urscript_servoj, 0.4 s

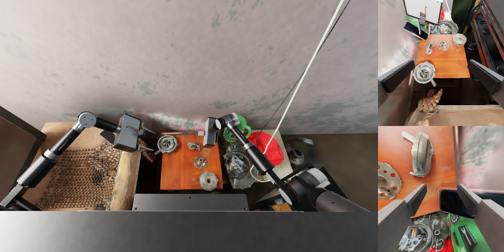R joints 127 -95 -120 -47 16 65 -60, 606 -87 89, 25 15 -96, 96 -12 24, 46. L joints -96 -70 120 -106 -58 74 57, 496 189 266, 1 -71 -71, -100 -1 0, 82. Torso joints 231. Base. Camera 146 0 978, 52 1 -85, 0 -100 -1
servoj([2.2249, -1.6508, -2.0974, -0.8208, 0.2875, 1.1412, -1.0405]) # right
rq_move(112) # right
servoj([-1.6767, -1.2160, 2.0993, -1.8515, -1.0143, 1.2937, 1.0014]) # left
rq_move(1) # left
set_torso([0.231])
set_base([0.000, 0.000, 0.0000])

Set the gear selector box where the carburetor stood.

servoj([2.2516, -1.6892, -2.0839, -0.7204, 0.4686, 1.1314, -0.8176]) # right
rq_move(111) # right
